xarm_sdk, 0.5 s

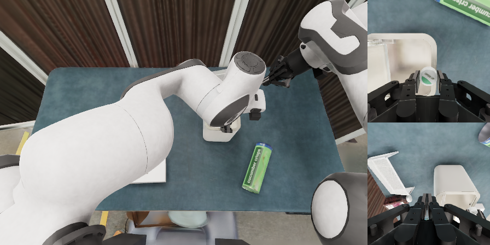R 648 -301 256, 0 48 -88, -100 1 0, 2. L 502 -150 197, -1 0 -100, -100 0 1, 28. Camera 219 -26 864, 39 3 -92, 4 -100 -1
right.set_servo_cartesian([647.5, -300.9, 255.6, 179.9, 28.8, -90.7])
right.set_gripper_position(15)
left.set_servo_cartesian([502.3, -149.7, 197.3, 179.6, 0.0, -90.2])
left.set_gripper_position(277)

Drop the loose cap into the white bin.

right.set_gripper_position(0)
left.set_servo_cartesian([522.7, -154.0, 191.8, 179.8, 0.3, -90.3])
left.set_gripper_position(0)
